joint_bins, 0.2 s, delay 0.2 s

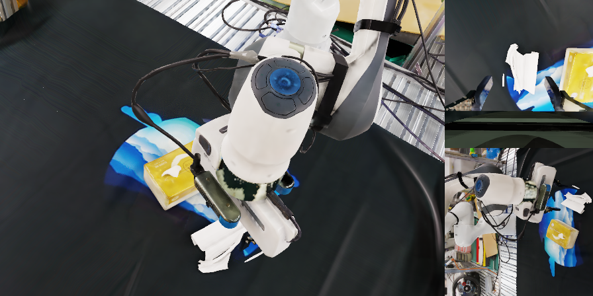R joints 1 15 10 -123 -7 137 84, 553 106 134, 0 -2 -100, -38 -92 2, 80. Camera 883 191 765, -57 -21 -79, -52 84 14

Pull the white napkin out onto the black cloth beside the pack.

128 128 128 128 128 128 128 255
